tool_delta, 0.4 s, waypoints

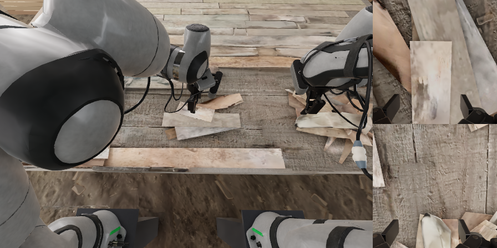R 451 553 375, 8 100 -1, 10 0 100, 90. L 47 655 434, 4 99 -12, -33 -10 -94, 90. Camera 706, 0 89 46, 100 0 0

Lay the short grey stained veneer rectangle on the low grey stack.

R500500500500500500499 L499499497501499499499
